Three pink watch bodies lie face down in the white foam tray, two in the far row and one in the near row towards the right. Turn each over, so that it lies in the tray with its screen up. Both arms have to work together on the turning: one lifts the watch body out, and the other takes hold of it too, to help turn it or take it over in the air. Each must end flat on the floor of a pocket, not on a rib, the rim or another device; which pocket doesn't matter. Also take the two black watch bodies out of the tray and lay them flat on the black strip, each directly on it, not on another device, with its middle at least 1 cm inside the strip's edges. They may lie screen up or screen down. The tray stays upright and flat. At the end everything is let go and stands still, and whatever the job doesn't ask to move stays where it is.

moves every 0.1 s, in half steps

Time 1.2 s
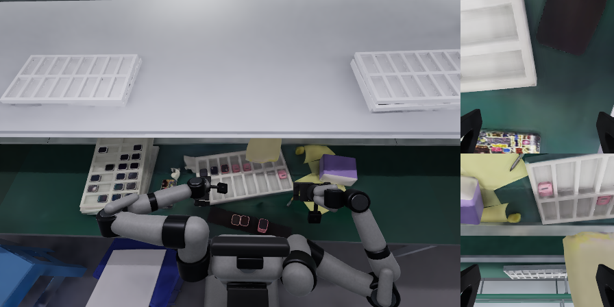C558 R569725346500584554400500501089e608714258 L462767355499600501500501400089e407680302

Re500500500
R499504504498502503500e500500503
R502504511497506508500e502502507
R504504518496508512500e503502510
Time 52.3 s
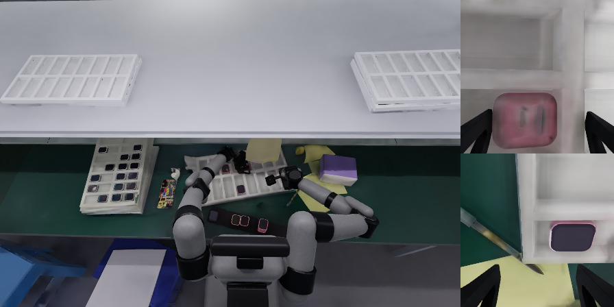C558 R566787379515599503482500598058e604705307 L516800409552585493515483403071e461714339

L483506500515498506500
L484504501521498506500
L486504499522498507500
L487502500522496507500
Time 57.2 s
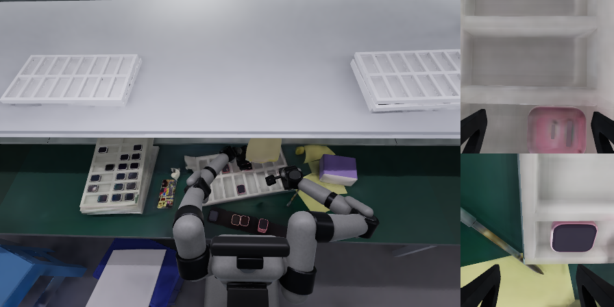C558 R566787379515599503482500598058e604705307 L518798417549587508517500401081e463713340

L482496504
L487498500
L500506497
L504514495
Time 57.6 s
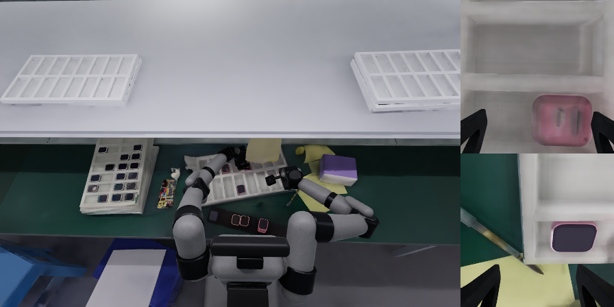C558 R566787379515599503482500598058e604705307 L516798418548587509517501401081e461713340

L500516490
L499514484
L501508488
L502508491
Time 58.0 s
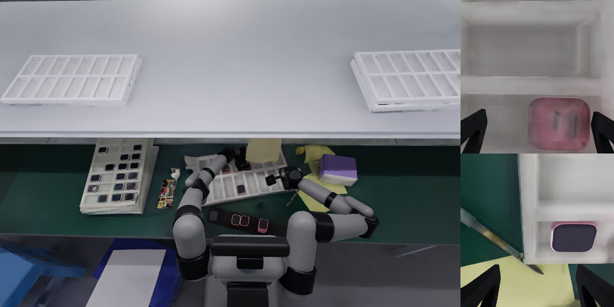C558 R566787379515599503482500598058e604705307 L516799417549587509516501401081e461714339

L499506494497500500473
L499508494497500500473
L500506497497500500484
L497504498
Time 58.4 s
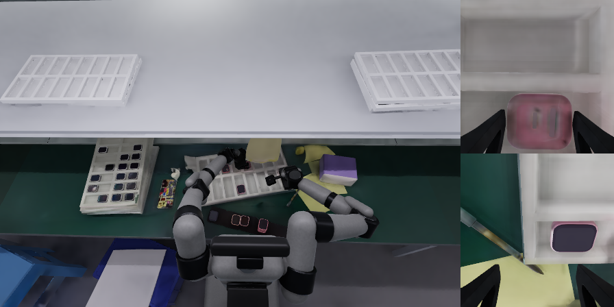C558 R566787379515599503482500598058e604705307 L516801416548587508516500401052e461714339

L501490498500498500510
L501480498500500500510
L498488499500500500506
L492494504
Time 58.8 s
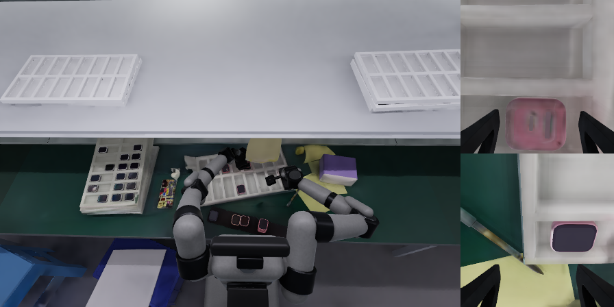C558 R566787379515599503482500598058e604705307 L517798416549587508516500401061e460714339

L494498501
hold
hold
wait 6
L515500504
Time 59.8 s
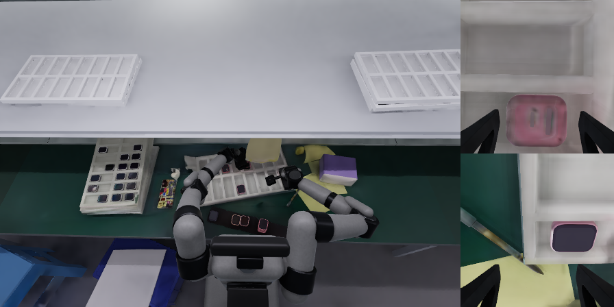C558 R566787379515599503482500598058e604705307 L516798416549587508517500401061e460714339

L525498506
L522510504
L510522500
L498522499
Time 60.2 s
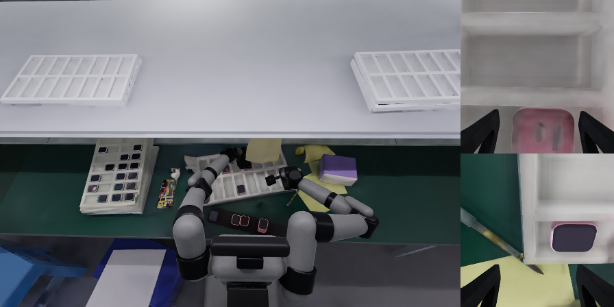C558 R566787379515599503482500598058e604705307 L518800417548587509517501401061e464714340

L500516493
L507502498
L508498499
L507498500
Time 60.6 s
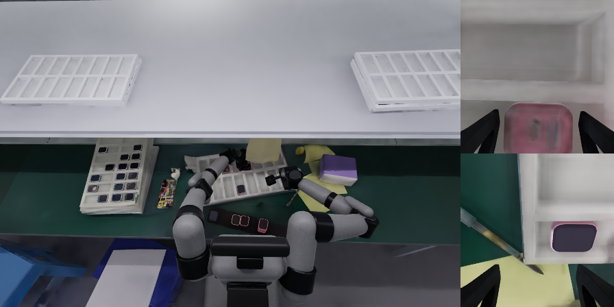C558 R566787379515599503482500598058e604705307 L517802417548587509517500402061e464714339

L506498499
L506498499
hold
hold
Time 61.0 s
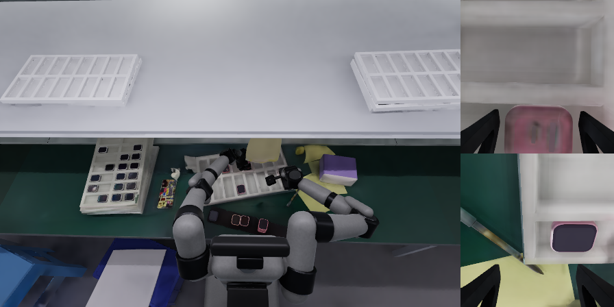C558 R566787379515599503482500598058e604705307 L518802417548587509517500401061e464714339

L501500498498500499460
L501500498498500499460
L500500500500500500460
L499500502500500500460
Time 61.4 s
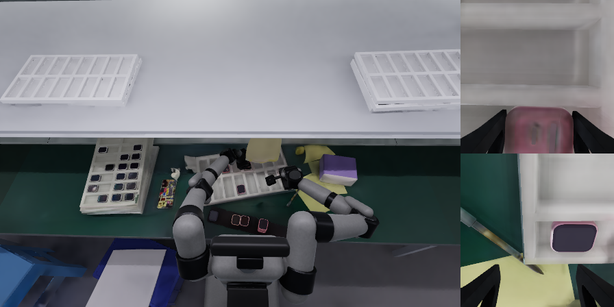C558 R566787379515599503482500598058e604705307 L518802416549587508517500401049e464714339

L499500502500500500460
R495500494499502512505 L492486504
R488500486498504523505 L484472508503498502490
R472494484498504539500 L483450510
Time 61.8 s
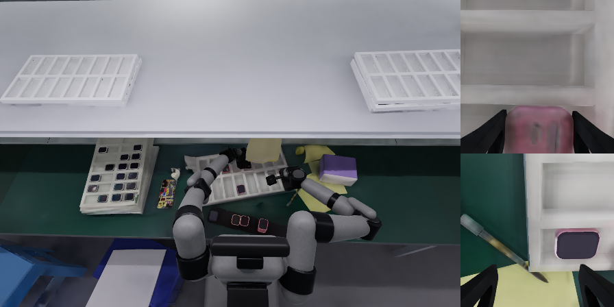C558 R564786377503600501484500599062e606704304 L518798416549587508517499401049e461713339

R457490478496504552500 L483436510
R449486474496504559500 L439444504500498503490
R451484476494504561500 L394456501
R449486474493506562500 L371476458498496493490
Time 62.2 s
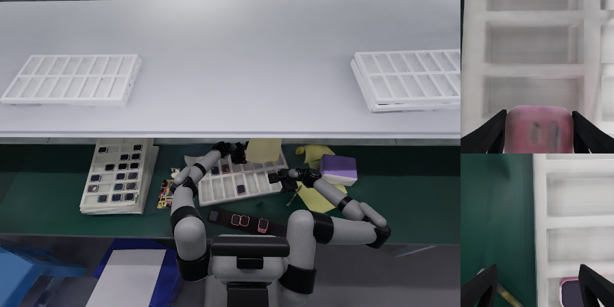C558 R552782373461592498486497599062e610703298 L508786416551586509516500401049e448708337

R451486478496508562500 L380482417496496482490
R454488478494508561500 L423480380498500469490
R448484479493506562500 L444476368499498462490
R446482482495506564500 L473470380501502448490
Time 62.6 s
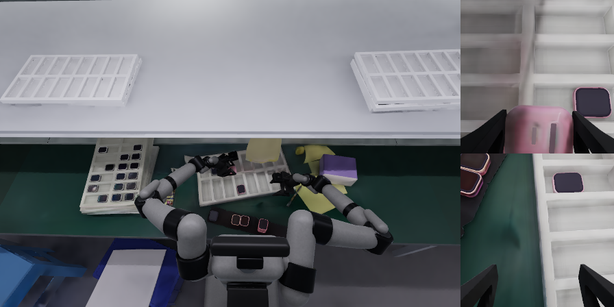C558 R542778368425567496491496600062e610707294 L497779394571570507514496401049e421705322

R445480484496508565500 L487468400503504440490e426522415
R443478480496508565500 L502472414504506435490e453542430
R444478478494506565500 L519470412503508432490
R447478478494504565500 L522472414503508432490
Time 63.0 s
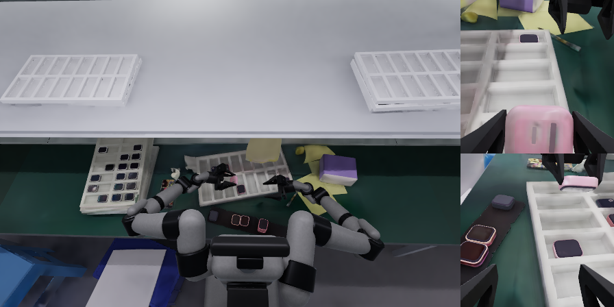C558 R532772364404527499498497600062e608718291 L500771376596529505506496400049e412713309

R447480478495504564500 L524468415504510431490
R452480481495506556500 L525464426505508436490
R456480485496506552500 L533466432504506441490
R470482490498504539500 L542464454503506460490
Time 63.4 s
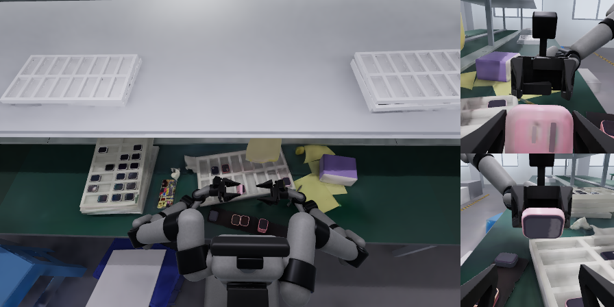C558 R523768361401490501501500600062e601732288 L506764362599487499499499400049e414725302

R480488493500502527500 L542468477501504478490
R480490497500500513500 L522478494500500493490
R472492501 L511486498
R466490502
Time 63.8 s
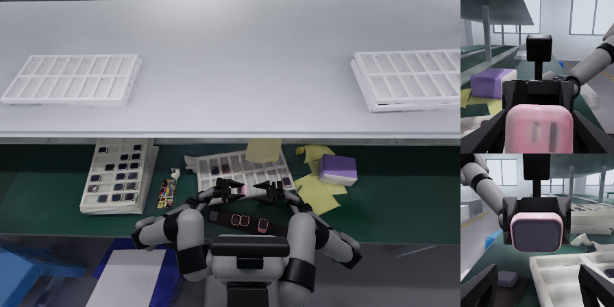C558 R519767360402481502502500600062e598736287 L510760360598481498498500400049e415728301

R466492502
R479494502
R490498503
R496500502
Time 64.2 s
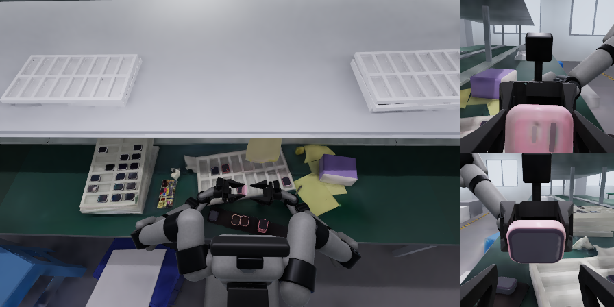C558 R516766360402481502502500600062e597737288 L510760360598480498498500400049e415727301

R496500502
hold
hold
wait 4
R487498498500500497500
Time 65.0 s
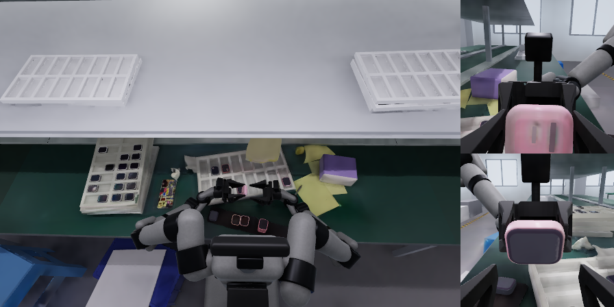C558 R515766361402481502502500600062e597737288 L510760360598480499498500400049e415727301

R475496494498500496500
R469492494
R473492500
R484496501
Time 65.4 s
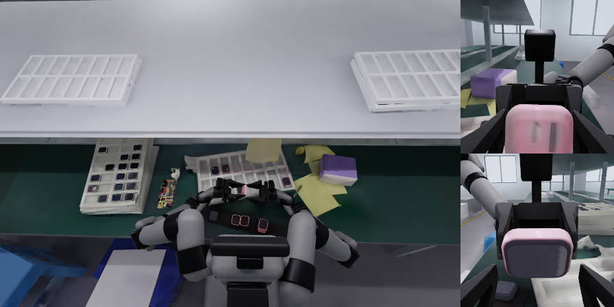C558 R510765360401483502502501600062e597737288 L510760360598480499498500400049e415727301

R491494498
hold
hold
R501500498500500500460
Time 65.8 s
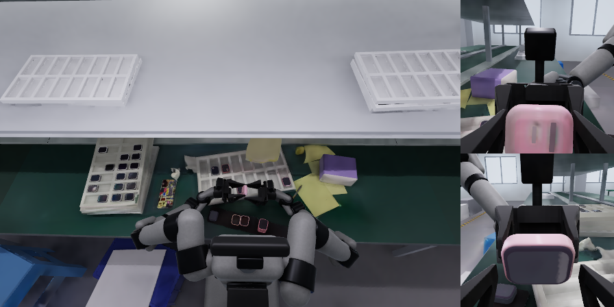C558 R509765360402483502502501600056e597737288 L510760360598480499498500400049e415727301

R501500498500500500460
R501500498500500500460
R500498500500500500460
R500498500500500500460
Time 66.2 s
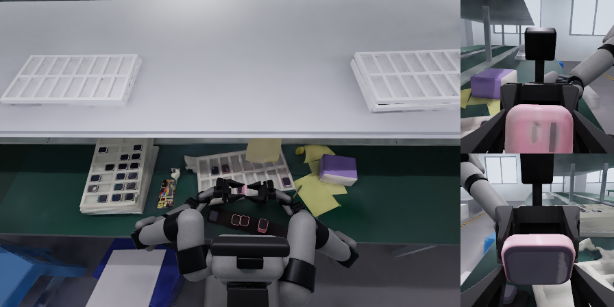C558 R509765360402483502502500600049e597737288 L510760360598480499498500400049e415727301

L500502500500500500514
L499502502500500500512
L500500500500500500511
hold
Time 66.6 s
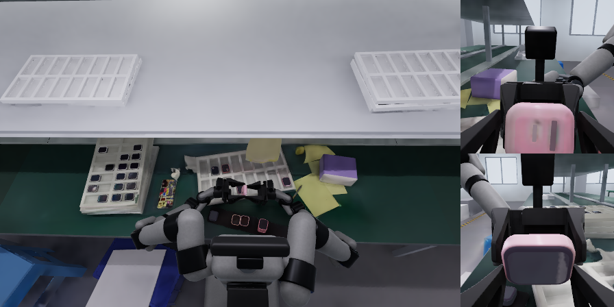C558 R509764360402482502502500600049e597737288 L510760360598480498498500400059e415727301

hold
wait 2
R523510502500500490490 L474508505500500503500
R544516505503500480490 L446514509501500506500
R538524506505496456490 L426528535500496527500
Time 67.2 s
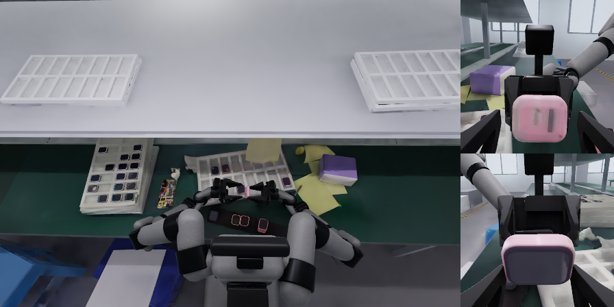C558 R513768360400493502501501600049e600733289 L505762361599484498498499400059e414725302

R520524510507494440490 L423536560500494547500
R513518512509494434490 L438536573500494560500
R513522510509494434490 L450534577500492563500
R511524508509494434490 L460532573499494564500
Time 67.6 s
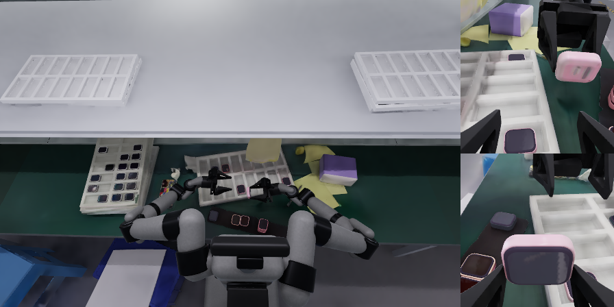C558 R516774362408538499497497600049e606719294 L493770374597525502503497400059e410713306

R508518513509494434490 L464532571499496562500
R505516514509494434490 L464532571499496562500
R501512516511494436490 L468530573499494562500
R501512516510492437490 L466532572497496560500
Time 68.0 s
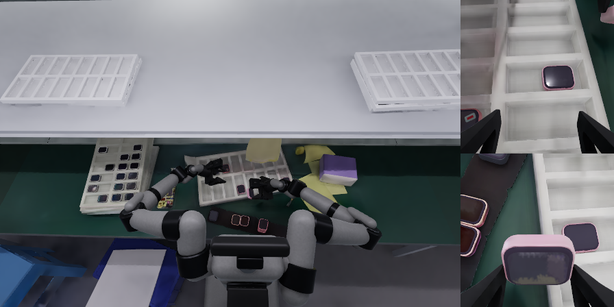C558 R519780364437577499492495600049e606711301 L484779388576565504508496400059e413704314

R499512512508490439490 L465530574497496560500
R505516514508492436490 L464532571496496562500
R502516514508494436490 L470530570496498562500
R501512518508494436490 L476526565498498556500
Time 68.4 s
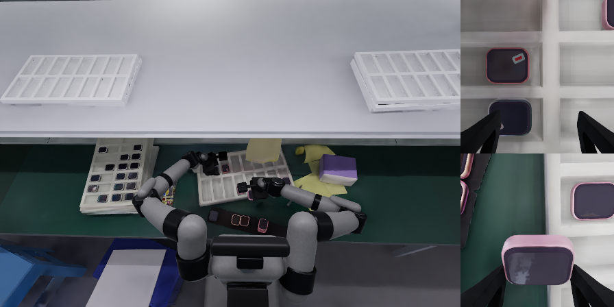C558 R522786364479598501487497599049e596710313 L474787402540592504514498401059e423701325

R504512521509492434490 L481526556498498549500
R498514549507492448490 L488524536496498535500
R491516578505494464490 L490518523496498525500
R495514576503498482490 L496524505496500512500
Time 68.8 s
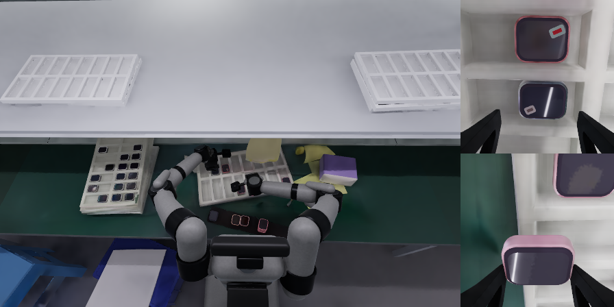C558 R523790374513599504483498599049e581707327 L471791409518598503516500401059e434702332

R495508554 L498530499
R496510525 L498532499
R501508518 L499530502
R496508509 L505514504
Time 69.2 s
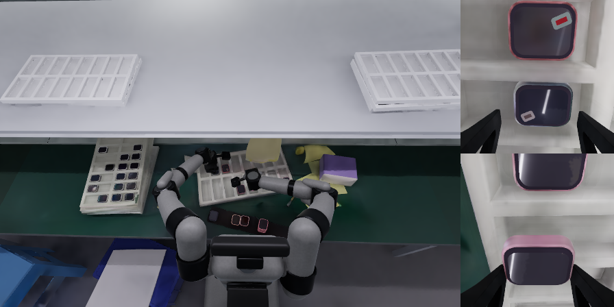C558 R524792380514599504482498598049e578707329 L469797408516599501516499401059e436704333

R494508508 L506502505
R498506503 L505498504
R496502502 L502498504
R496500502 L502498504
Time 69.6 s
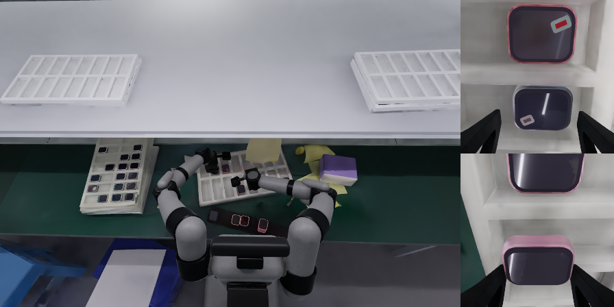C558 R524793381514599504482499598049e577708330 L470797408516599502516499401059e437705333

R496498502 L502498504
hold
hold
hold
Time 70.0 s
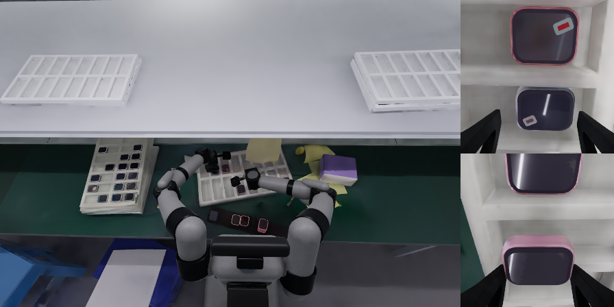C558 R523793381514599504482499598049e577708330 L470797409516599502516499401059e437705333

hold
hold
hold
R498512503498502499490 L499506492
R495524504 L495512484
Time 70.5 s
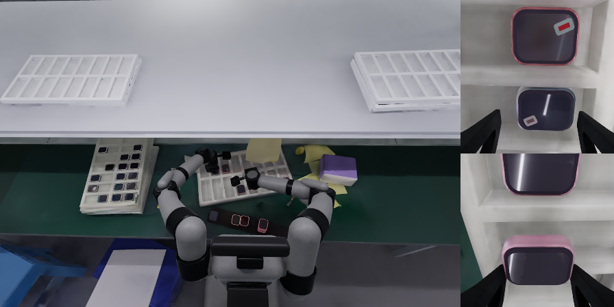C558 R523794382515599503483499599049e576709330 L470797409517599503516500401059e437705333

R496530499 L498520486
R497528498500500500490 L497528490
R500524503 L498530496
R500522507 L498526499
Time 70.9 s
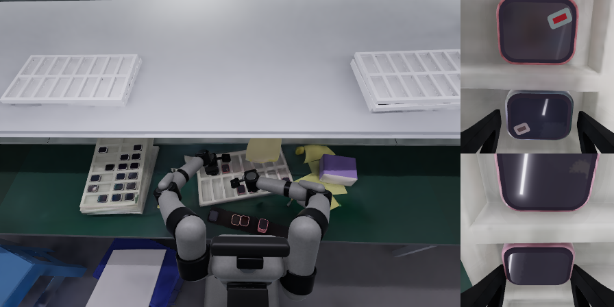C558 R523800381515599501483501599050e574712330 L469801407516599502516499401059e437707333

R498512506 L502512501
R499504504 L502504501
R498500503503500500514
R498500503503500500511
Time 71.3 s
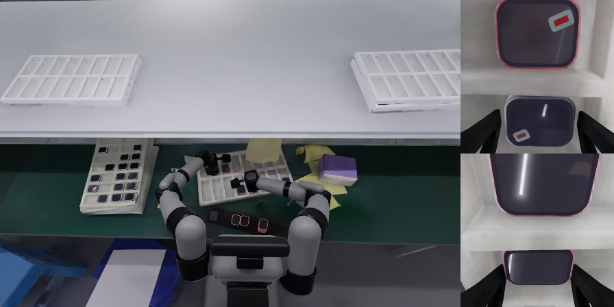C558 R523801381515599502483501599054e574713330 L470802407516599502516499401059e438708333

R498500503503500500510
hold
hold
hold
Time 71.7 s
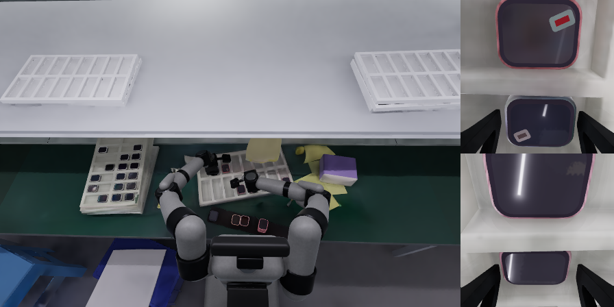C558 R523801382515599503483500599059e574713330 L470802407516599502516499401059e438708333

hold
R506482502
R512464501501502498500
R513442480
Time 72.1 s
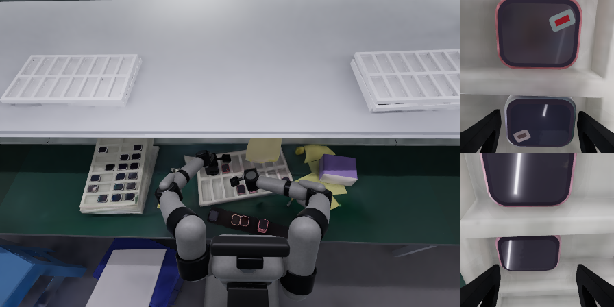C558 R523796383515599505484497599059e576710329 L470802407516599502516499401059e438708333

R515434454
R555442436
R600450440
R629460452497504498500
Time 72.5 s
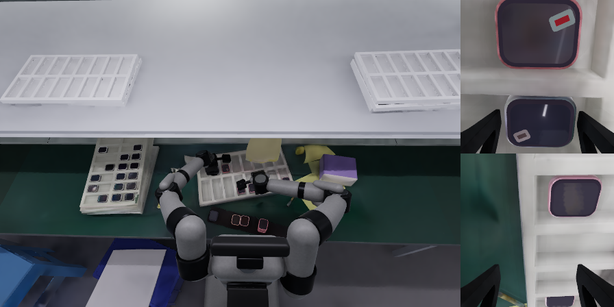C558 R534784372515599505483498599059e588700324 L470802407516599502516499401059e438708333

R621464458
R578470469
R550478477497500500500
R518490486
